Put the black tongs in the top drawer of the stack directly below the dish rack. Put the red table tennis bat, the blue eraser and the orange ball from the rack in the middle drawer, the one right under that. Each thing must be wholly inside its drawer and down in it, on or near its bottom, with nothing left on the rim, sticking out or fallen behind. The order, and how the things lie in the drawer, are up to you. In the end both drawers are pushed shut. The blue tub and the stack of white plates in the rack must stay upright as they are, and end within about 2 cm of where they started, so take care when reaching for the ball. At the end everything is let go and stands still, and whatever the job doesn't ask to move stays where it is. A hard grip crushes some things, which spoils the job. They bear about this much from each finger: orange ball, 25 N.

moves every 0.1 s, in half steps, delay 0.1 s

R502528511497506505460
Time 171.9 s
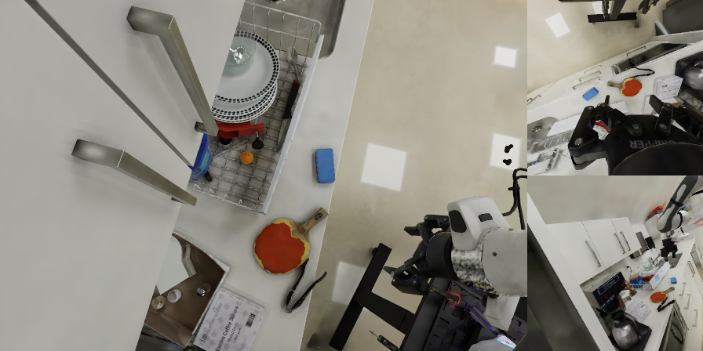C578 R568659250476597503444488418087e668560171

R504556522493512510460
R506580531491516513460
R506594535490518515468
R503596536492518516478
R501594534491516518488
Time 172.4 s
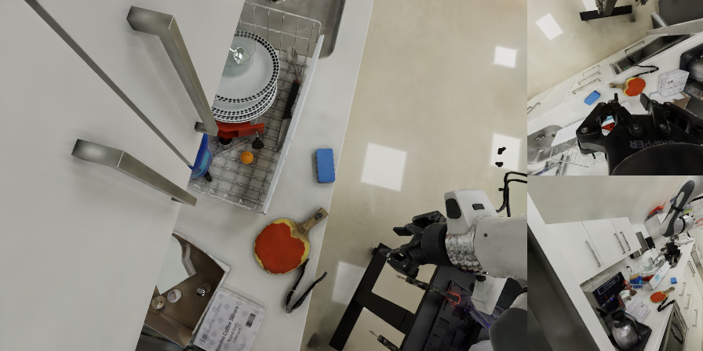C578 R569669255471596501437482425049e664559175

R501594534492516516500
R502594537492516516500
R502592537493518514500
R502594540493518514500
R503594543493516514500
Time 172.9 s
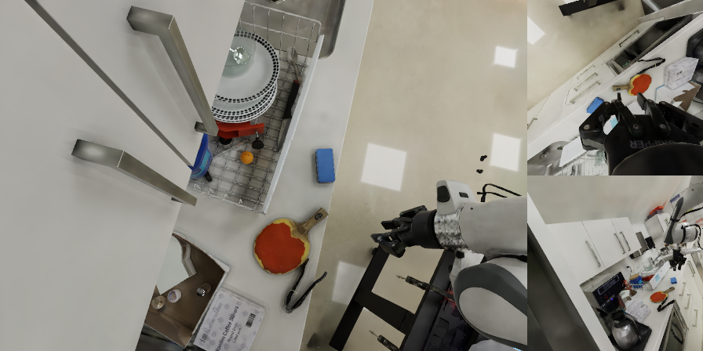C578 R571686260460592498431469435042e653560185

R501592549496516514500
R499592555497516512500
R498594557497516512500
R495594554494516513500
R496594557494516513500
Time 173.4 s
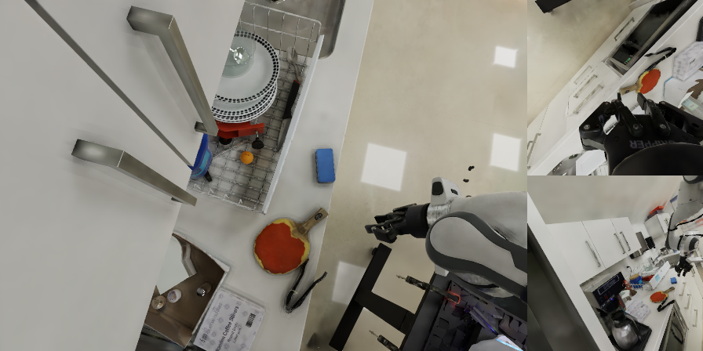C578 R573703266451587499426458447042e636563193

R499596559493516514500
R499596559494516516500
R500596558494516516500
R498598557493516517500
R498598554493516517500
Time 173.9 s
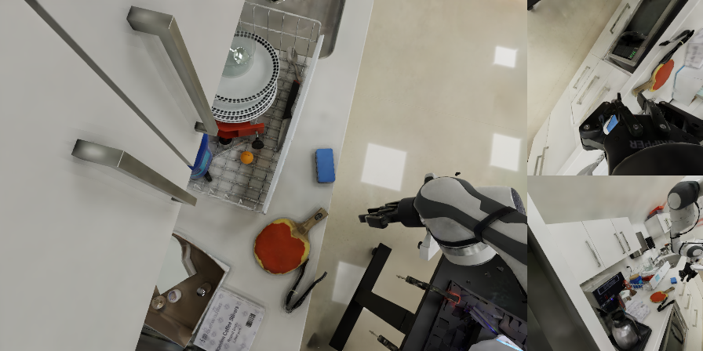C578 R574720273444583500425449459042e619573204

R498598554493518517500
R498598554493518517500
R496598553493518517500
R496598553493518517500
R496600553495518518500
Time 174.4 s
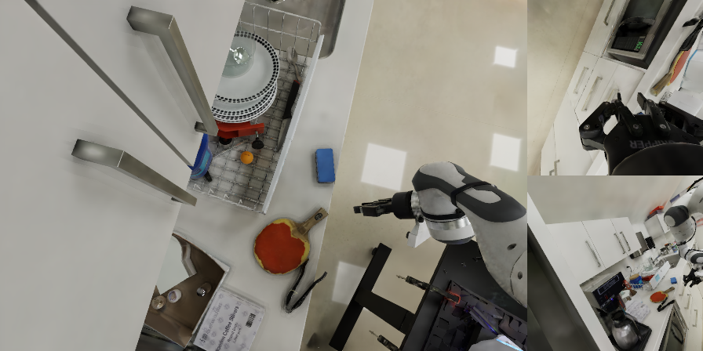C578 R575737280436577502426439472042e610587217

R498600554495518518500
R499600552495518518500
R499598552495518518500
R498598554495520518500
R498598554495520518500
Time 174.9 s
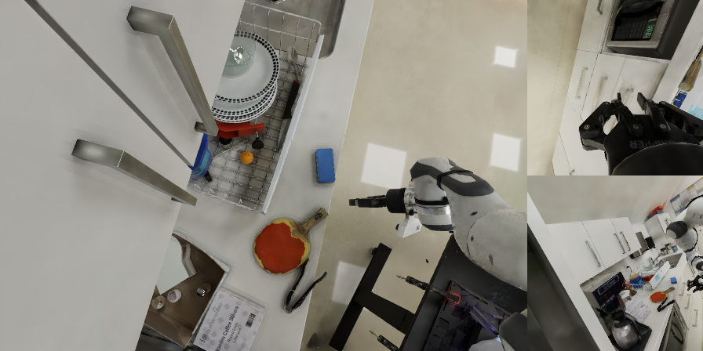C578 R577754287430571506429431485042e607603229

R498598554494520520500
R499598552492520519500
R499598552492520519500
R498598554491522521500
R498596554491522521500
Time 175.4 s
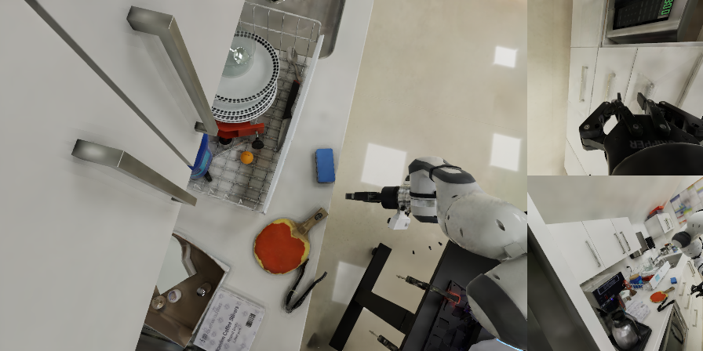C578 R578772294424565511435424497042e609621239

R491596554491522521500
R486598553491522518500
R480596552491520518500
R462590549493516514500
R446586548496514514500
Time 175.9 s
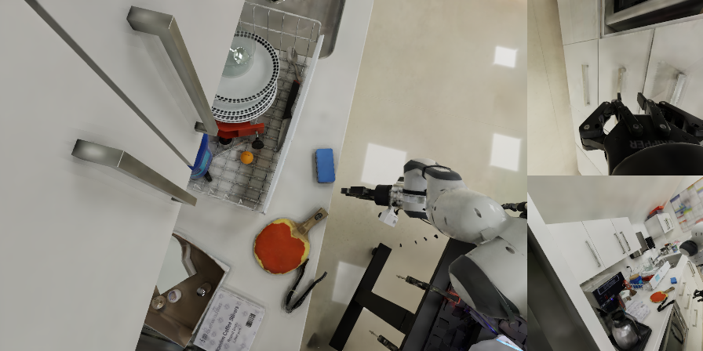C578 R578787300421559517441419508042e613639244

R437580547497512512500
R451560537497510508500
R455552535498508503500
R459542533499506502500
R457536532
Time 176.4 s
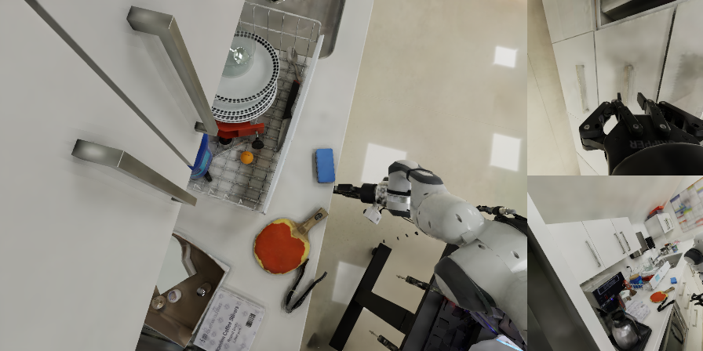C578 R569800304418554519447416512042e615655243

R463530526
R469530521
R473528518e511538495
R476526515e512534496
R478520514
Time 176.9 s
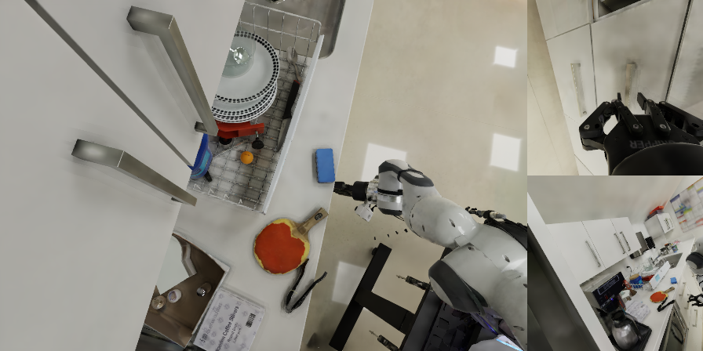C578 R563804307418554519447416512042e615662242

R484516513
R488516514
R488516514
R489516512
R492512509
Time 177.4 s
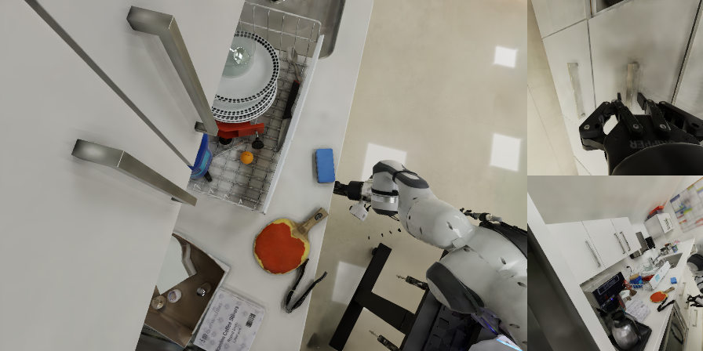C578 R559806308418554520447416512042e615665241

R496510507
R498508506
R499506504
R501506506
R501504506
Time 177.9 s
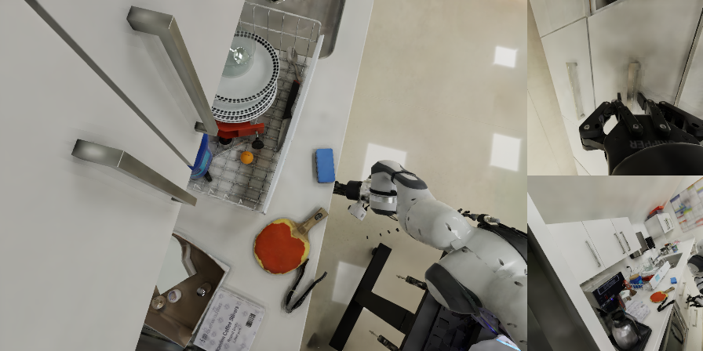C578 R558807309418554520448416512042e616667240

R499504504
hold
hold
hold
hold
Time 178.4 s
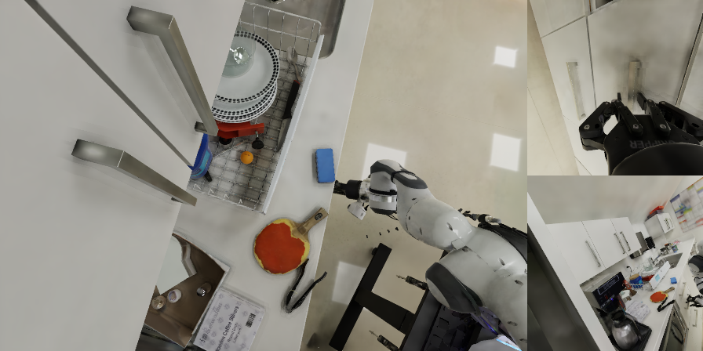C578 R558807310418554520447416514042e616668240

hold
hold
hold
R501500498500500500460
R501500498500500500460
R501500498500500500461
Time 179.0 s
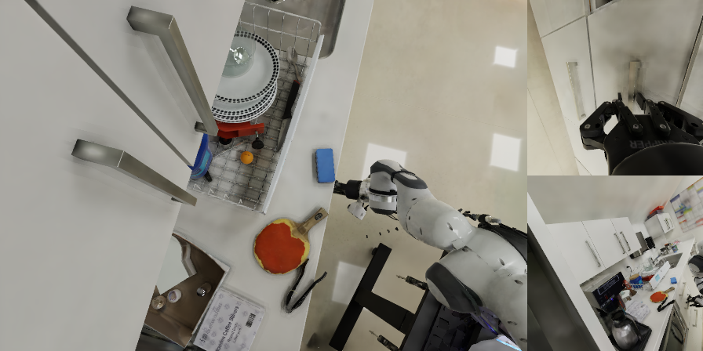C578 R558808310418554520448416514034e617668240

R501500498500500500471
R505500496499500497481
R505500496499500497483
R505500496499500497483
R505500496499500497483
R505500496
R505500496
R505500496
R505500496
R535500487
R564500480
R593500473
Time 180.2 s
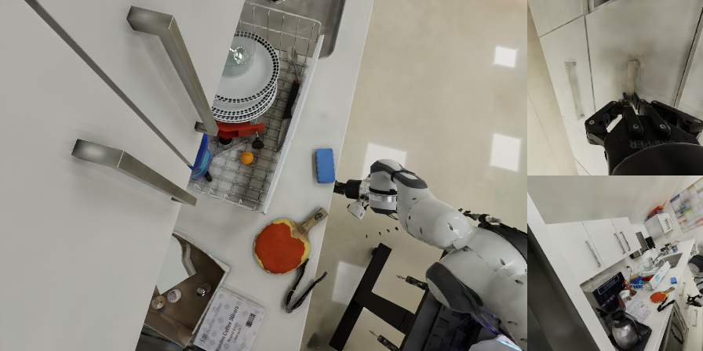C578 R558807310418554520448416513017e617668241

R616500467
R633498463
R638498462e552458537
R639498461e556460535
R635498463
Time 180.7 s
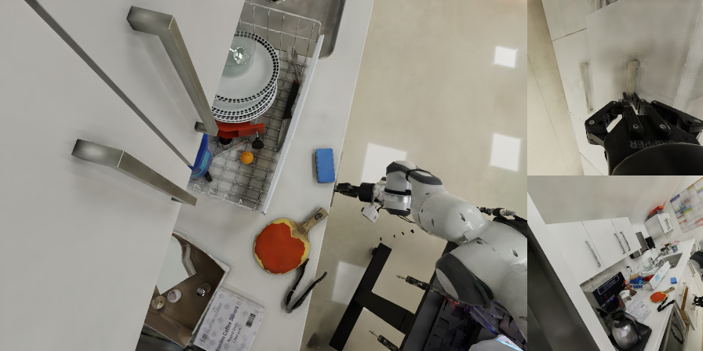C578 R572807306418554520448416514017e622664244

R630498464
R627498465
R624496465
R621496466
R621496466
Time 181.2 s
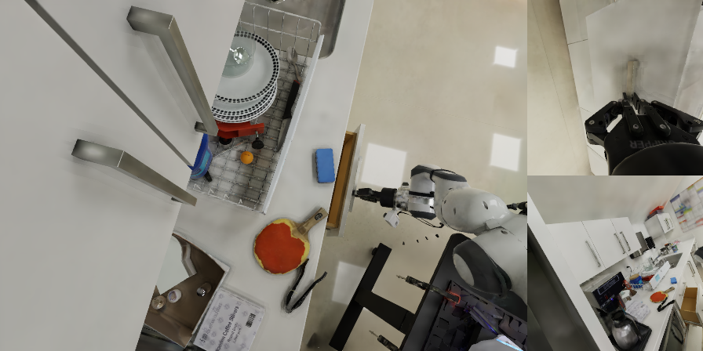C578 R592807301418554519448416514017e630660249

R623496467e560482518
R621496466e564484519
R623494467
R623494467
R621494466
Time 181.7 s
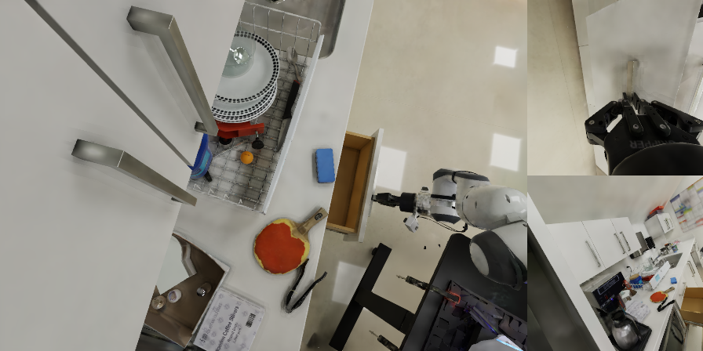C578 R610807296418554519448416514017e640659251

R620494467
R619494466
R616492467e566494506
R612492469e570496503
R604492471
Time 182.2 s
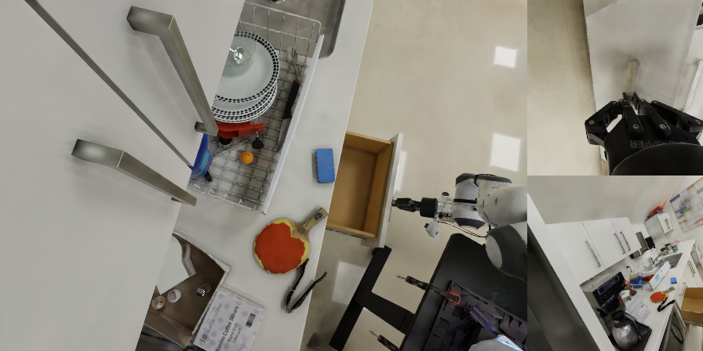C578 R628807292419555519447416515017e649659252

R592492475
R577492479
R560492482
R539490488e533496498
R531490489e533496498
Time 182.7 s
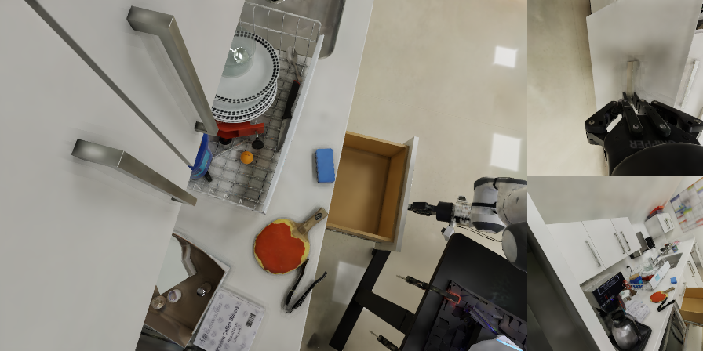C578 R642807288419555520447417515017e658659252

R528490490
R528490490
R528490490
R528490490
R530490491
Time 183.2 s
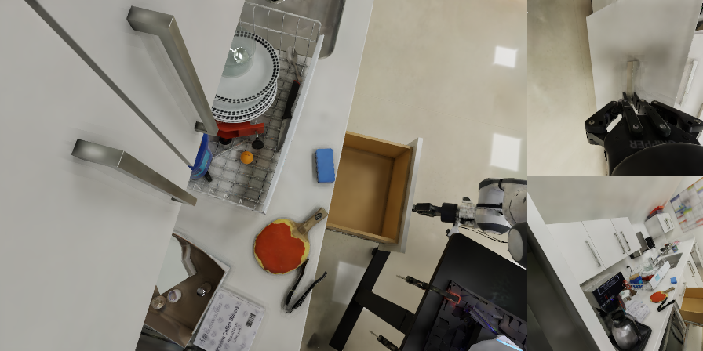C578 R646807287419555520447417515017e661659252

R528490490e537494496
R524490492e534494496
R520490492
R516490494
R511490495
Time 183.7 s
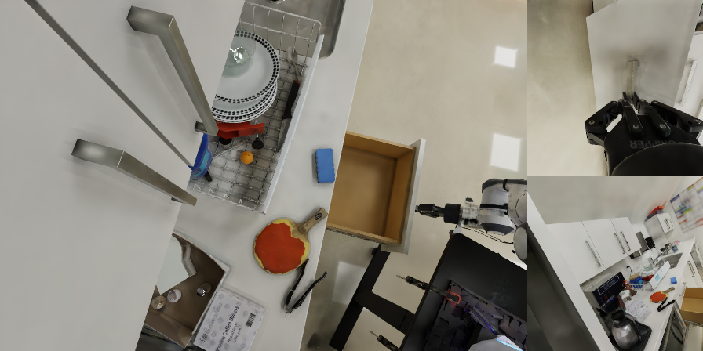C578 R648807286419555520447417515017e664659252

R508490496
R508490496
R508490496
R508490496
R505490496
R505490496
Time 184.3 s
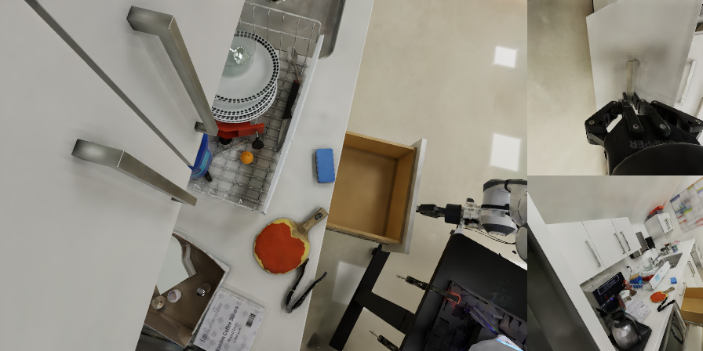C578 R649807286419555520447417515017e665659251

R502490497
R502490497
R502490497
R502490497
R501492498503500502525
R503492499503500502525
R529462500503500499525
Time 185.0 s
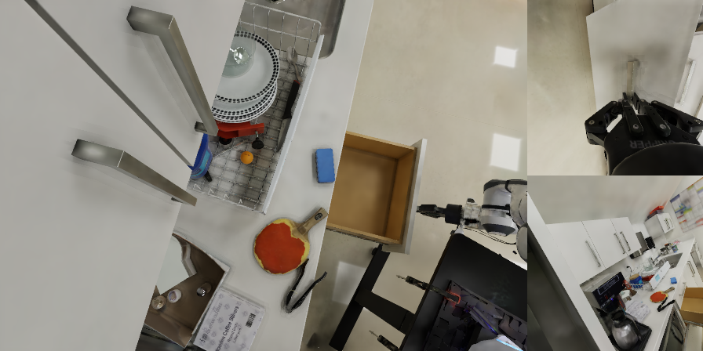C578 R650807286419555520447417514021e665658252

R554432505501504498516
R549398535497508493506
R531372562495512489500e484364516
R509356580491516484500e462346513
R494354585488516482500
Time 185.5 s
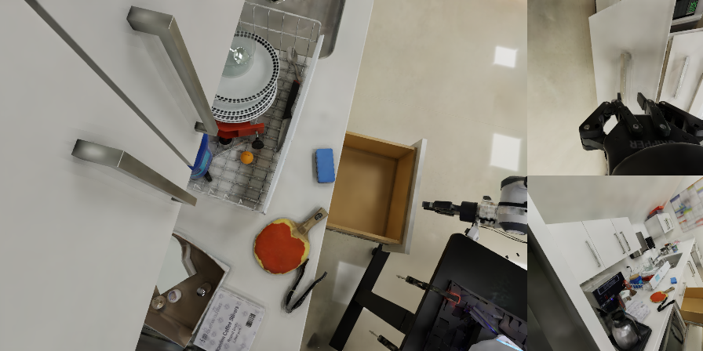C578 R659796290422558522444419515042e667648253

R483356580486518478500
R476360573484518477500
R461362558482518476500
R451360549482520476500
R428364532482522476500
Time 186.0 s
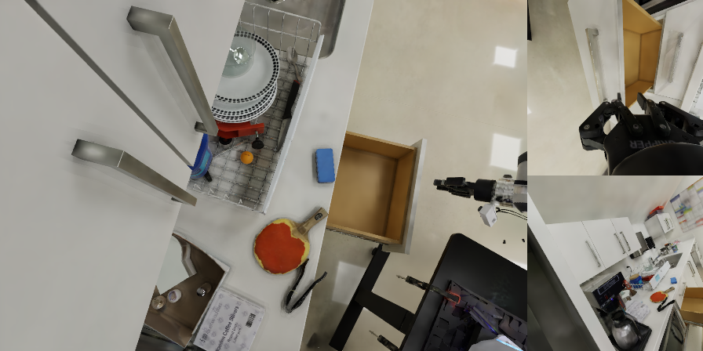C578 R658772306432569525436428525042e658622252

R413368519484522477500
R396376501486522478500
R387382489487524479500
R381388483489524481500
R378390481491526482500
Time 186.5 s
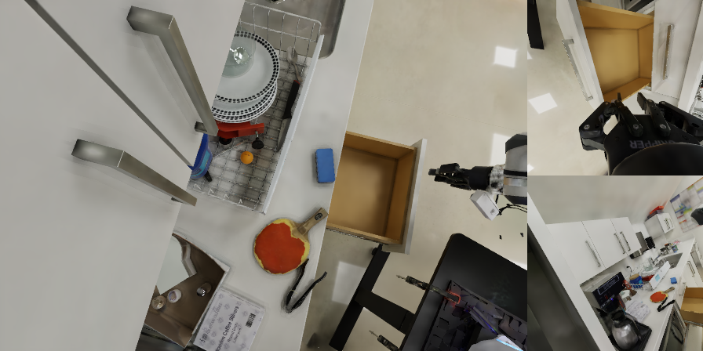C578 R643751308446581524428441536042e642599242

R376390480491526482500
R375392482491526484500
R374392481491526484500
R376396477491524484500
R386408477492522487500
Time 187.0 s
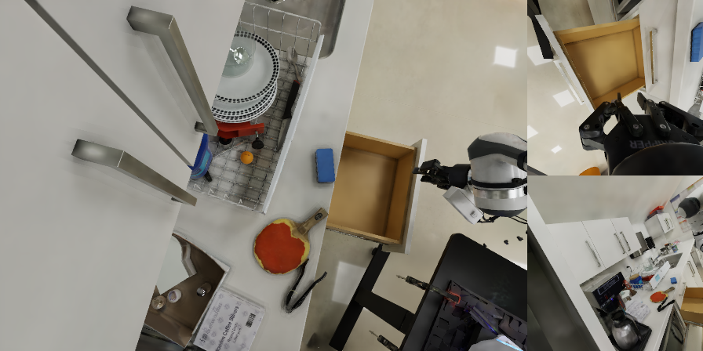C578 R622734305461589524424455547042e630583227

R394422475492520487500
R404436474492520490500
R407448469492520490532
R407454467492520490532
R405458466492520490530
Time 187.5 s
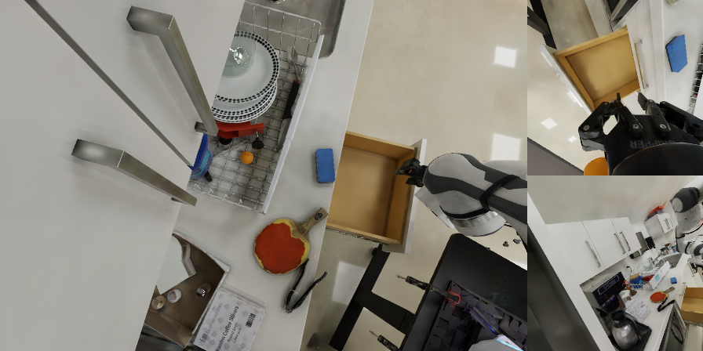C578 R604722301473594522424465554049e625576214

R405462463492522490520
R404466460494522491510
R405470458495522489500
R406476457495520489500
R407482455495520489500
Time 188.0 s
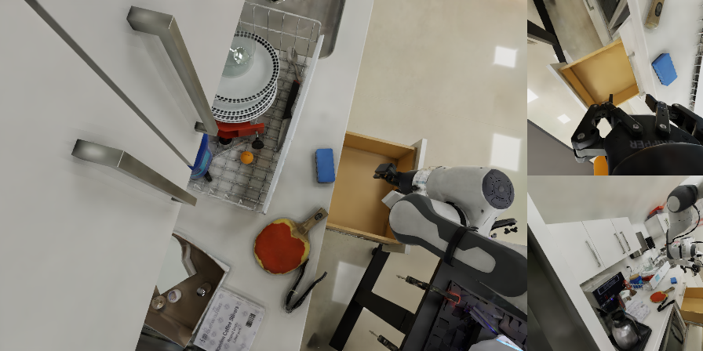C578 R588716294483597520425474561074e618574204

R406486454492520490500
R407492455492520490500
R407494459493520488500
R402494466494520487500
R399494471494520487500
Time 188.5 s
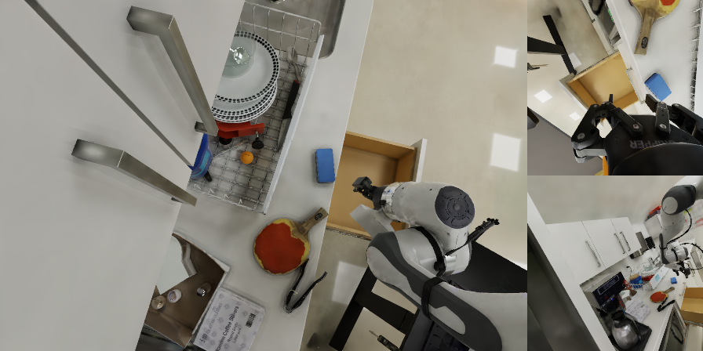C578 R573714283491598516428482567074e611574194

R396492472496518485500e435534454
R395492473496518485500
R394492472496518485500
R394492472496518485500
R392494471498518484500
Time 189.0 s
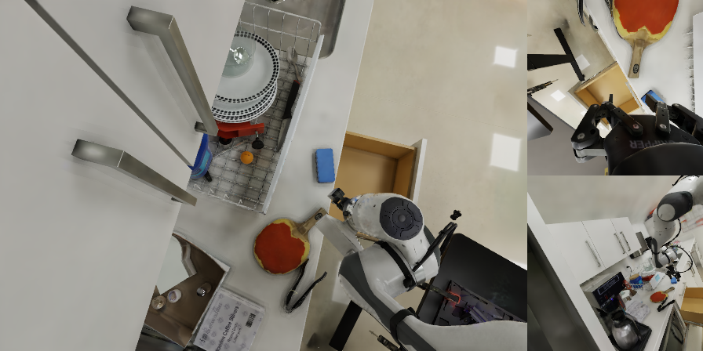C578 R557714274500599511431492572074e603577187

R398516473498518484500
R407532477500516486500
R418544482501514488500
R431542488501512491500
R443542491501510496500
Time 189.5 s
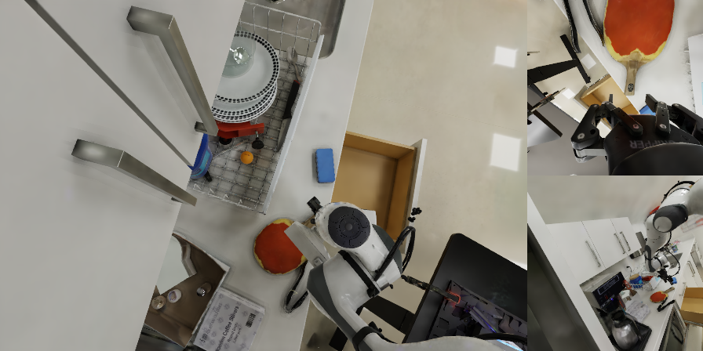C578 R546718269509599509435499576074e594584184

R451538494500508500500
R457534493499508502500
R457528496498510503500
R457524496498510506500
R456520497498508506500
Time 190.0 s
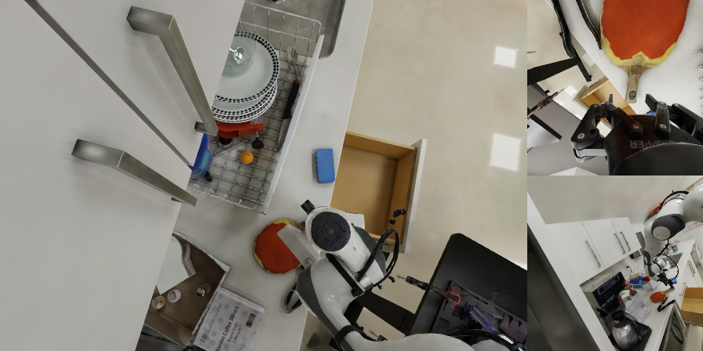C578 R544725268513599510435501576074e589590183

R457518496498508506500
R456520497500508507500
R457520496500508507500
R456516497500506507500
R456510497500506507500
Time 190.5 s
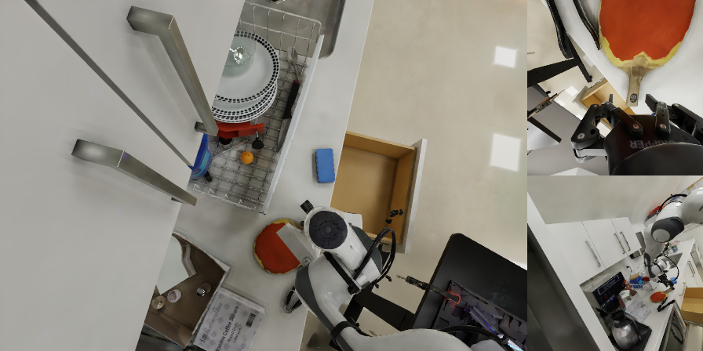C578 R544729268514599509436502577074e588592184

R456506497500506507500
R456504497500506507500
R456502497500506507500
R457502496500506507500
R463504497500506507500
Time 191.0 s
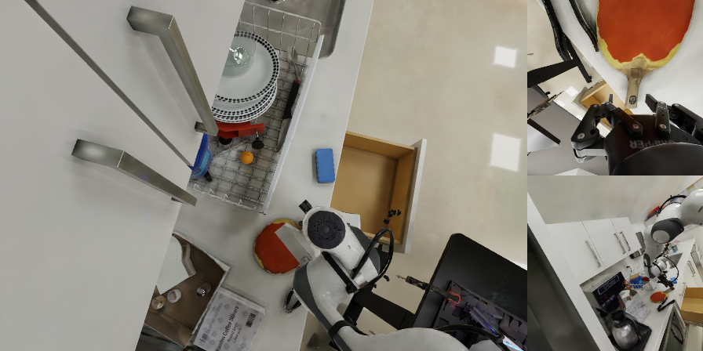C578 R543729268513599509436501577074e587593184

R476504496
R489502498
hold
hold
R502498497
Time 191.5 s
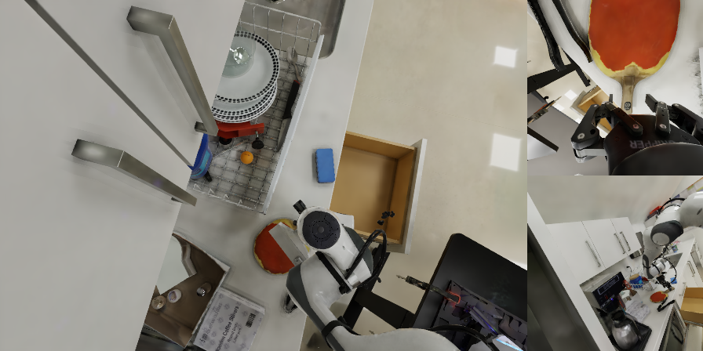C578 R539730268510599509438500579074e586595184

R502496497
R502496497
R502498497
R502498497
R502496497
R502498497
R502496497
R502496497
R502496497
R501496498
R503496499
R503498499
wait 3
R501512498
R500524500500502500500
R500524500
R500524500
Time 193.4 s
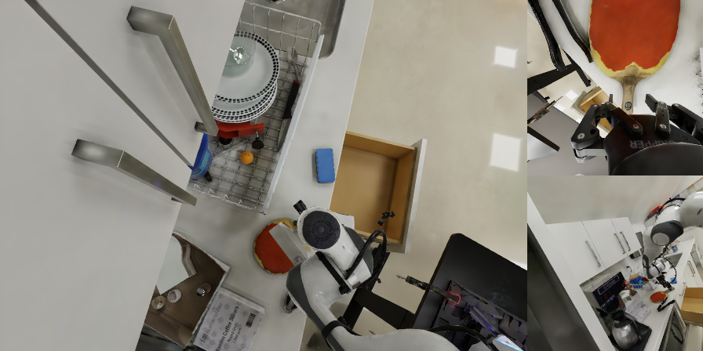C578 R539730268511599508439500579074e586595184

R501522503501502498460
R499520504501502498460
R498518506501500498460
R497516505500500500460
R497514505502500501460
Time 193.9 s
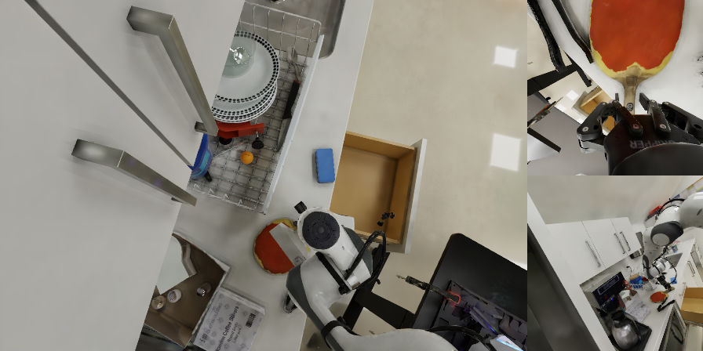C578 R539731267511599508439500579045e586595184

R494512508502500501460
R497510505500500500469
R497510505500500500474
R497510505500500500474
R497510505500500500474
R497510505
R497510505
R497510505
R497510505
R497460505
R498410506
R522380522500494500490
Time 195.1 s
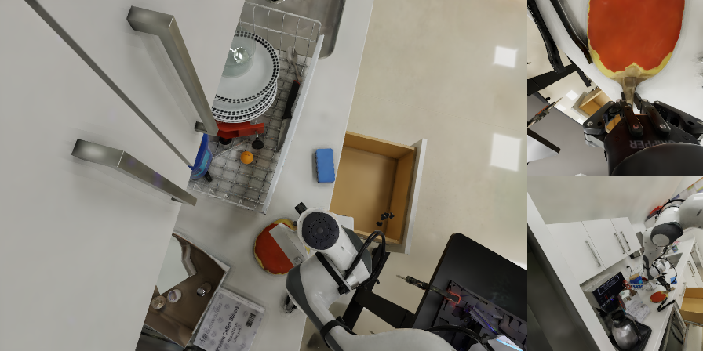C578 R539732267511599508439500579025e585596184

R545360533500488500490
R568390538497482501490
R588430537496478499490
R597466536496476499490
R596486540496474499490
